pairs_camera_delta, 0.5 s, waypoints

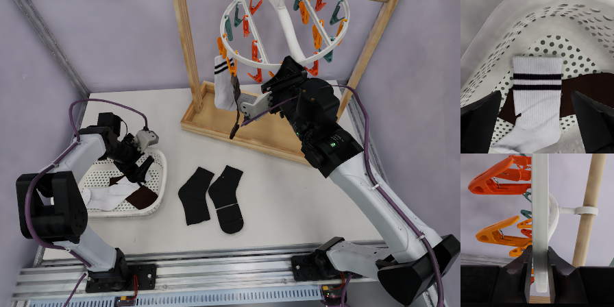R 131 -207 643, -34 -79 51, -19 -48 -86, 17. L -324 55 942, 29 28 92, 67 63 -40, 85. Camera 888, -2 -52 -85

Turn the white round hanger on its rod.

R: position x=-63 y=-14 z=+4 rotation rx=-0.6 ry=+11.5 rz=+19.1 grip=-1 | L: rotation rx=+0.0 ry=-0.1 rz=+0.0 grip=+1
